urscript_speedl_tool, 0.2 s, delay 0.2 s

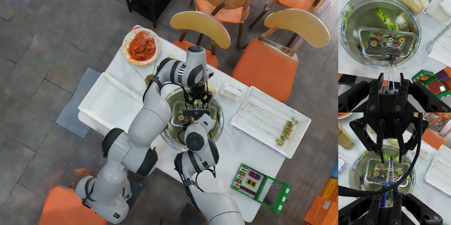R 140 1251 120, 14 94 30, 99 -14 -1, 28. L 146 1265 208, 11 82 -56, 99 -14 0, 45. Camera 1475, 0 99 14, 100 0 0

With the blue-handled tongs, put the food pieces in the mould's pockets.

speedl(in_tool([-0.003, 0.001, 0.006, 0.02, -0.02, -0.02]), a=5) # right
rq_move(133) # right
speedl(in_tool([-0.108, -0.142, -0.140, 0.14, 0.26, 0.20]), a=5) # left
rq_move(126) # left
